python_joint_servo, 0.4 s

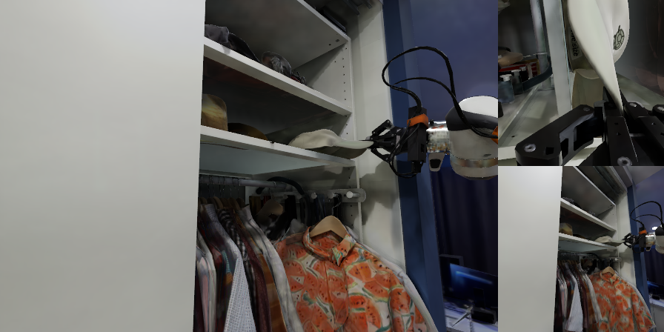R joints -7 -12 -12 -69 60 132 46, 536 -82 1016, 92 38 9, -5 -11 99, 4. Camera -11 579 821, 89 -43 16, -44 -90 0
arm.servo_j([-0.115, -0.217, -0.202, -1.205, 1.054, 2.298, 0.806])
arm.gripper.move(0.004)

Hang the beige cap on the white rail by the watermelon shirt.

arm.servo_j([-0.110, -0.319, -0.264, -1.242, 1.106, 2.149, 0.799])
arm.gripper.move(0.000)
